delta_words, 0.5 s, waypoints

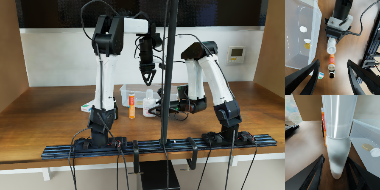R 40 470 968, -96 22 16, 16 -2 99, 47. L 28 318 964, 7 100 -2, 10 -2 -100, 62. Camera 511, 0 37 93, 100 0 0

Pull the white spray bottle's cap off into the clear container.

R right 2 down 1 tipnear 1 ccw 1 tipleft 1 open 1 L right 5 down 6 away 8 tipaway 1 ccw 1 tipleft 3 open 1
